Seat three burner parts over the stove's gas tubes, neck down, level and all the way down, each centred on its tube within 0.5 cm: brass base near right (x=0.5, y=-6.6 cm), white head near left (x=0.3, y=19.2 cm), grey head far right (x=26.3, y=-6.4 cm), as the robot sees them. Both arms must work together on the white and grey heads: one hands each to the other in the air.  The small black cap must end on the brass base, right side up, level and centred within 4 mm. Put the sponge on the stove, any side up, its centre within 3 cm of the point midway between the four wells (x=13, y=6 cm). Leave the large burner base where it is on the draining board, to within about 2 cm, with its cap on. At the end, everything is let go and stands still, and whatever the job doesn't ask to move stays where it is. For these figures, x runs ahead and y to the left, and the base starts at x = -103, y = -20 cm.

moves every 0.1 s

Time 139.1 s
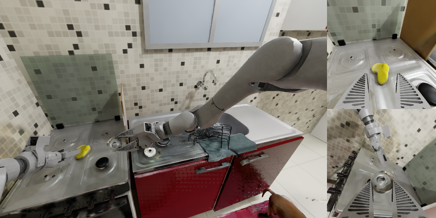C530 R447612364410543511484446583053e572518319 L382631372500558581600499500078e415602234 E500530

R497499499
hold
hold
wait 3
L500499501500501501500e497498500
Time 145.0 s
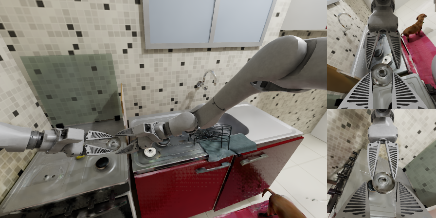C530 R447611363410542511484445582077e574517318 L440610362563558552517555418053e379557233 E500530

R520478502
R523471500
R516480501
R505491502
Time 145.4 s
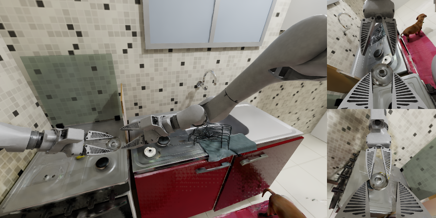C530 R453603363410542512485445582077e580511316 L440610362563558552517555418053e379557233 E500530

R502499500
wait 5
L495498508501497499490e501503500
L482493527502489495490e503511502
L462488552502478489490e506521507
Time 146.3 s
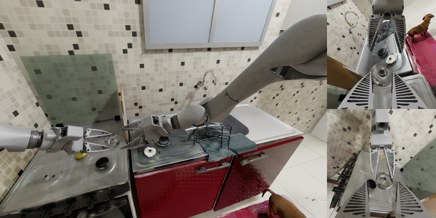C530 R454603363410542511484445582077e580510316 L436609369560554559528554421053e380560234 E500530

L443485570503470483490e510530513
L431486579503464479490e514537520
L426495579501462477490e518540529
L432506574498463475490e522539538
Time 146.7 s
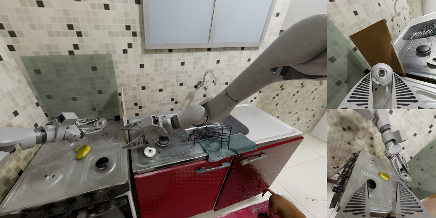C530 R454603363410542511484445582077e580510316 L410608399537540584576539448053e386574243 E500530

L447517567495467475490e525534546
L468525559493472477490e526527550
L488526550492477480490e526520550
L503524539491484484490e524513545
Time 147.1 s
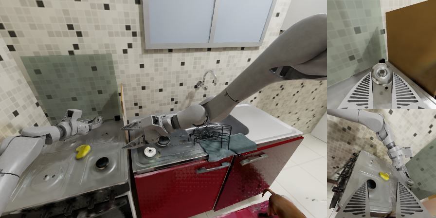C530 R454603363410542511485445582077e580510316 L399620420517543589597508478053e395584260 E500530

L512518528492490489490e519506537
L510509518495494494490e512502523
L504502508499497498490e505500510
L500500503
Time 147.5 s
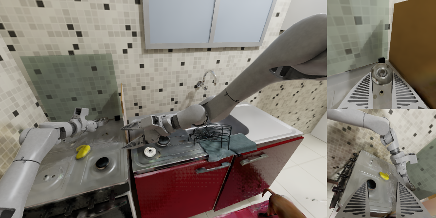C530 R454603363410542511485445582077e580510316 L402624426513546588599500485053e400586269 E500530

hold
hold
hold
L498515501496500500490e502498507
L497544502489500501490e507496521
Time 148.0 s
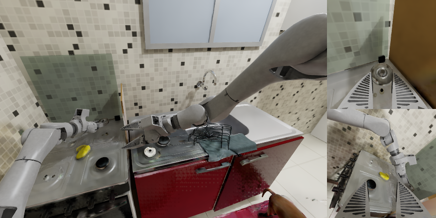C530 R454603363410542511485445582077e580510316 L402629426513550585599500485053e401585270 E500530

L499563502485500502490e511494531
L502550501487500501490e510494526
L501520501494500500490e505497514
L500501502
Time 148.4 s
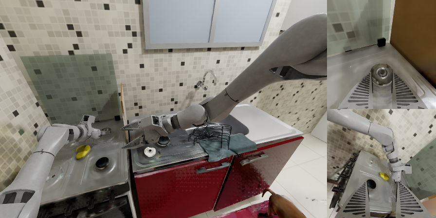C530 R454603363410542511485445582077e580510316 L402645427513562578599499485053e404584278 E500530

hold
hold
hold
hold
L499502500
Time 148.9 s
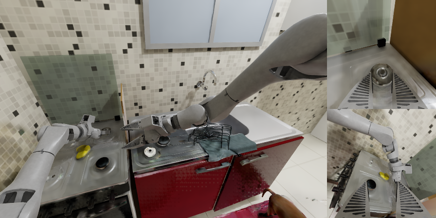C530 R454603363410542511485445582077e580510316 L402645427512562578599499485053e404584279 E500530

L499503499
L500502500
L500502500500499501490
L499503500
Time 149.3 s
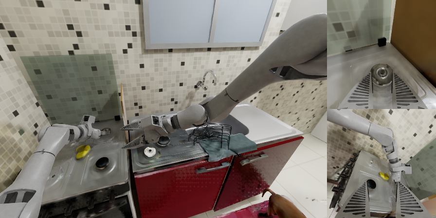C530 R454603363410542511485445582077e580510316 L402646427512562578599500485053e404584279 E500530

L500503499
L499504499
L499504500
L499503500
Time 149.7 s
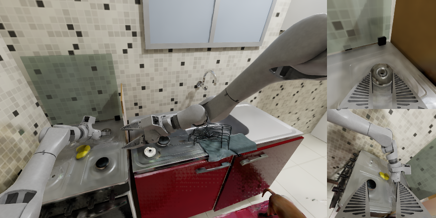C530 R454603363410542511485445582077e580510316 L402647426512562578599500486053e405584278 E500530

L499503500
L499503500
L499504500
L499504500
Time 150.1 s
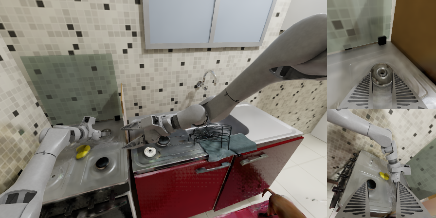C530 R454603363410542511485445582077e580510316 L402648427512562578599500486053e405584278 E500530

L500504500
L500503500
L500504500
L500504500
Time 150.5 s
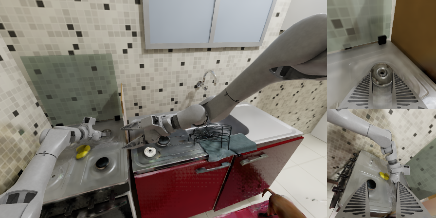C530 R454603363410542511485445582077e580510316 L402649427511562578599500486053e405584279 E500530

L500504500
L499503500
L499503500
L500504500
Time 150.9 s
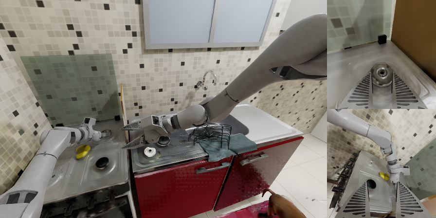C530 R454603363410542511485445582077e580510316 L402649427512562578599500486053e405584279 E500530

L500505499
L500505499
L500505498
L500505498
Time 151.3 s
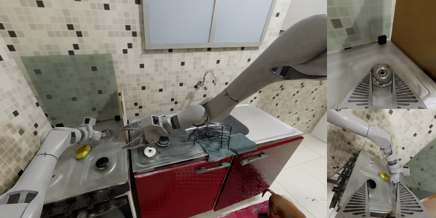C530 R454603363410542511485445582077e580510316 L402649427512561578599500486053e405584279 E500530

L500505498
L500505498
L500500500
hold
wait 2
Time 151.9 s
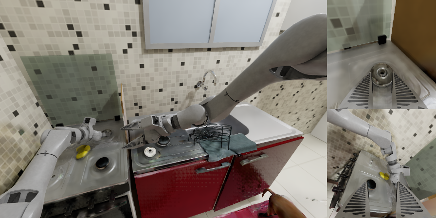C530 R454603363410542511485445582077e580510316 L402649427511562578599500486053e405584279 E500530

hold
L499501500501500500526
L499501500501500500526
L500501500500500500518
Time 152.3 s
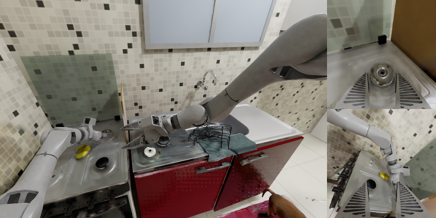C530 R454603363410542511485445582077e580510316 L402650427511561578599500486076e405584279 E500530

hold
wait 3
L500498500
L500497499
L499491496
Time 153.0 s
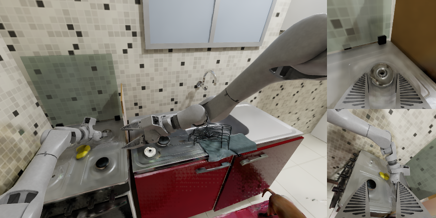C530 R454603363410542511484445582077e580510316 L402649427511561578599500486077e405585278 E500530

L499486492
L500478489
L500473486
L499471485
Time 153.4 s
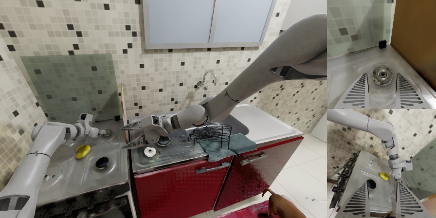C530 R454603363410542511485445582077e580510316 L401641424511561578599500486077e403585275 E500530

L500472484
L501484490
L502496496
L502500498
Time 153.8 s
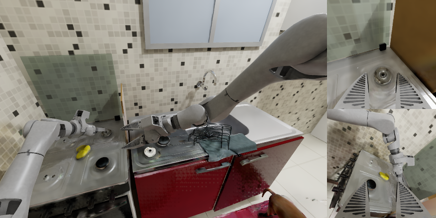C530 R454603363410542511484445582077e580510316 L400633420511561578599500486077e401585272 E500530

L502500499
L502500499
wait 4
R498500503498502501500e501503500
R493501511495508504500e506513501
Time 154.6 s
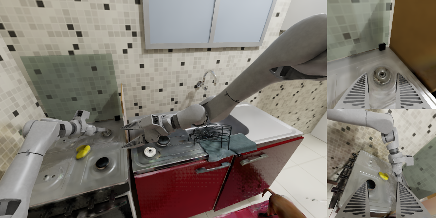C530 R453602364410541513487445583077e581512316 L401633420511562578599500486077e401585272 E500530

R490506521490517508500e513528502
R496514532486525510500e520541500
R507525537482530509500e525551496
R522538538478533507500e528556491
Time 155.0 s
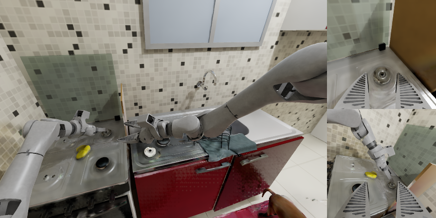C530 R450604376412533534519459589077e587524316 L401633420511562578599500486077e401585272 E500530

R539552533476534505500e529557486
R552562522476533501500e529555480
R559566509476529498500e529551476
R562565497477524496500e527543474
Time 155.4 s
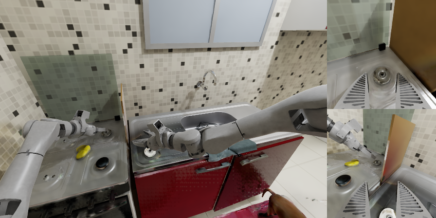C530 R471625387434546560563490577077e598546308 L401633420511562578599500486077e401585272 E500530

R558559489481520495500e523534475
R547547486486514496500e517525479
R529531487490508497500e511515486
R513515493495503499500e504507494
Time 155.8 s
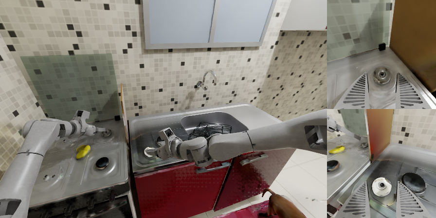C530 R486639384447559561575499566077e604555301 L401633420511562578599500486077e401585272 E500530

R503506496
R500503498
R500503498
R500503498
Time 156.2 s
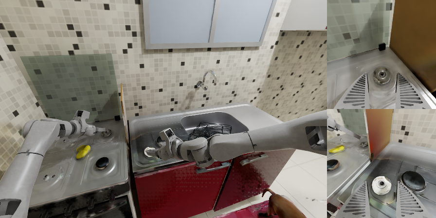C530 R486639383447559561575499566077e604556300 L401633420511562578599500486077e401585272 E500530

R500502499
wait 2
R497509502e495508500
R492526508e486526498
R487539511e479539494
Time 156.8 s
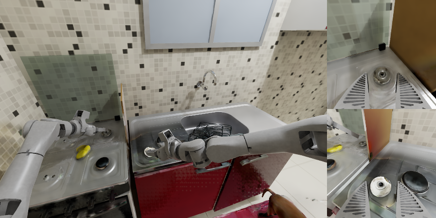C530 R485645387447558561575499566077e602561300 L401633420511562578599500486077e401585272 E500530

R491541503e482535493
R496525496e490518495
R498507498
R498499501
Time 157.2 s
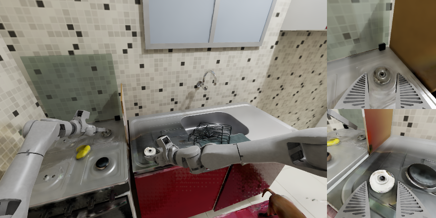C530 R483653386447559561575500566077e598568298 L401633420511562578599500486077e401585272 E500530

R499499501
hold
R499499501
R499499501
R499499501
R499499501
R498497502501500499495
R497496502502500498495
R498497502501500499472
R498497502501500499475
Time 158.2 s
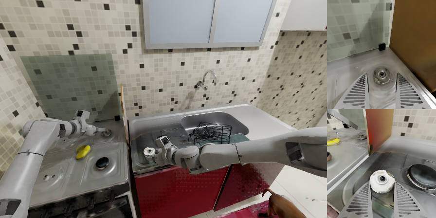C530 R482653386448560561575499566061e598568299 L401633420511562578599500486077e401585272 E500530

R500497503501500499487
R500497503501500500488
R500497503501500500488
R500497503
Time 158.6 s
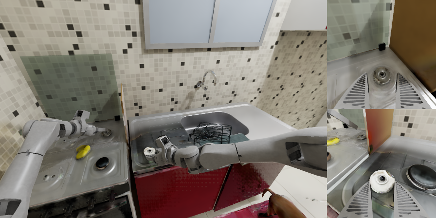C530 R482653386448560561575498566061e597568299 L401633420511562578599500486077e401585272 E500530

R500498502
R500497501
R500497501
R500492501
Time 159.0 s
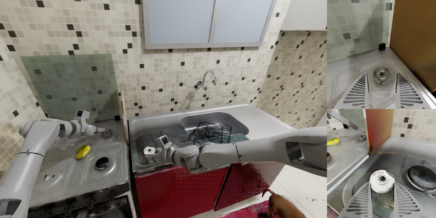C530 R482652387448559561575498566061e598568299 L401633420511562578599500486077e401585272 E500530

R500489501
R498481500500499500490
R497476498501498500490
R490475495505492500490
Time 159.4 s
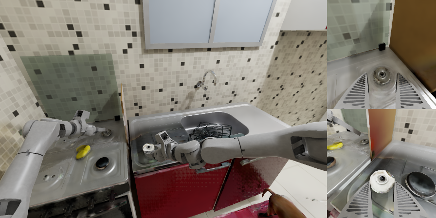C530 R481646386447559561574497567061e599565300 L401633420511562578599500486077e401585272 E500530

R484479491507487499490
R482482487508485498490
R481482487509484499490
R481483487509484499490
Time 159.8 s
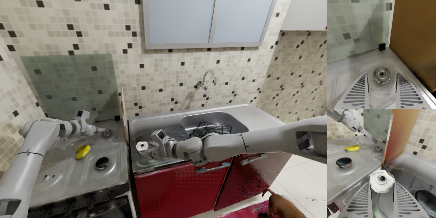C530 R473637382435552555556486581061e601560301 L401633420511562578599500486077e401585272 E500530

R481483488508485499490
R481482488508485499490
R481482488509484499490
R481482488509484499490
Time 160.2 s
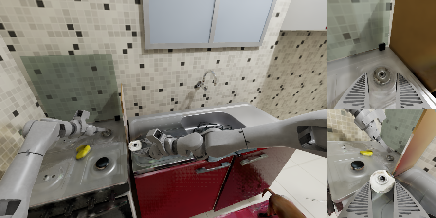C530 R466630377426548546539475589061e601557302 L401633420511562578599500486077e401585272 E500530

R480482488509484499490
R480482488509484499490
R480482487508484499490
R480482487508484499490
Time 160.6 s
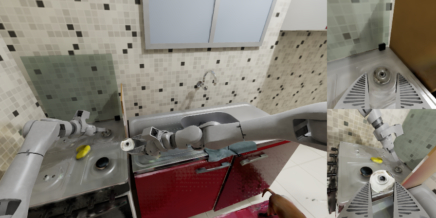C530 R457622372417544532515462591061e599554305 L401633420511562578599500486077e401585272 E500530

R480483487509484499490
R480483487509484499490
R480483486508484499490
R480482486509484499490
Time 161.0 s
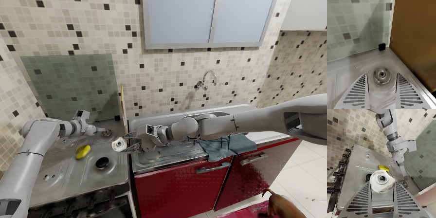C530 R450616367412543518494451587061e595551309 L401633420511562578599500486077e401585272 E500530

R479480487509484500490
R487487492505490500490
R495495497502497500490
R499499498
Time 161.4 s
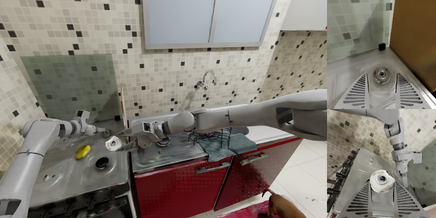C530 R446612365410543511484445582061e591550311 L401633420511562578599500486077e401585272 E500530

hold
hold
hold
L497499499501500500500e499501496
L490495494503502502500e494501487
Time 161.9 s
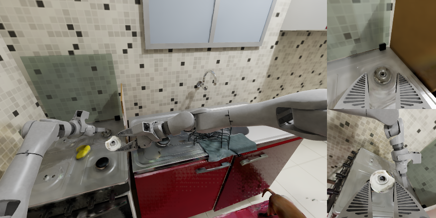C530 R445611365410542511484445582061e591550311 L400633419511561579599500485077e400584270 E500530

L483489488506505504500e488499475
L478484480508508507500e482497464
L480478472510511510500e479492456
L488472464510516513500e477486450
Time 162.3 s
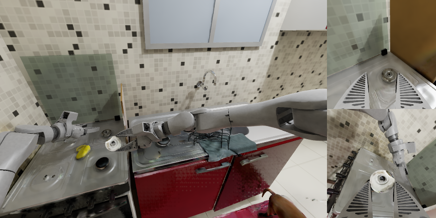C530 R446612365410543511484445582061e591550311 L392623411516551584596513474077e393582257 E500530

L501469458509521516500e476478449
L518467453508525519500e476471451
L537471448506529520500e478465455
L555478444504532519500e480460462
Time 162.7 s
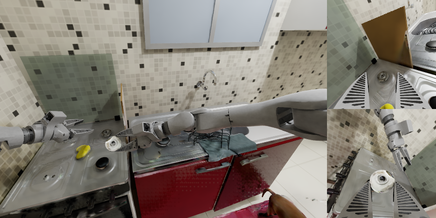C530 R446612365410543511484445582061e591550311 L400607392535546581574540446077e384570239 E500530

L565487440502534519500e483458470
L569496437500534518500e486459479
L566502438499532515500e490463486
L557507444498528511500e492469492
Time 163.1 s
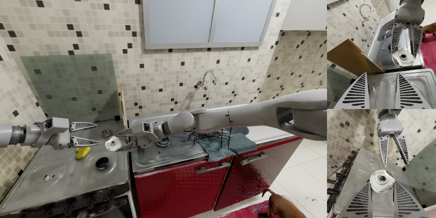C530 R446612365410543511484445582061e591550311 L425604368556555561532553422077e378556231 E500530

L543508455498521508500e495477497
L526505472498513505500e497486499
L512504487499506502500e499494500
L503500497
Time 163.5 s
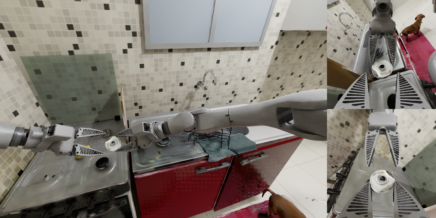C530 R446612365410543511484445582061e591550311 L434605358562560551516553417077e377550230 E500530

hold
hold
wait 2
L507504505e499496506
L518513513499501499500e497490518
